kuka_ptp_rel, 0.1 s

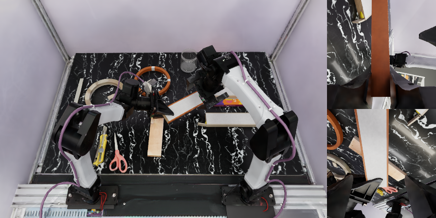R joints 26 103 103 -74 3 84, 336 -107 206, 28 9 -96, -81 -51 -28, 86. L joints -25 105 54 18 54 -56, 307 -1 131, 12 -94 -31, -9 -32 94, 22. Camera -174 7 949, 52 2 -85, 1 -100 -2

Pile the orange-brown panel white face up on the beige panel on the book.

R: GRIP(86.8)
L: PTP_REL {A1 0.00, A2 0.03, A3 -0.03, A4 0.05, A5 0.12, A6 0.09}
L: GRIP(0.0)
